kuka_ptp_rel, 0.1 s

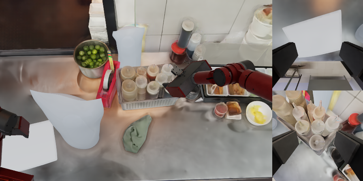R joints 6 77 130 60 -37 20 -26, 560 -171 217, 40 39 -83, 70 -72 0, 67. L joints -115 -89 107 -117 -11 139 -23, 385 433 153, 3 1 -100, -1 -100 -1, 78. Camera 65 -11 1197, 42 -2 -91, -4 -100 0

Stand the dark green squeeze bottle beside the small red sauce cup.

R: PTP_REL {A1 -0.68, A2 0.09, A3 -0.12, A4 -0.09, A5 -0.10, A6 -0.64, A7 -0.07}
R: GRIP(65.1)
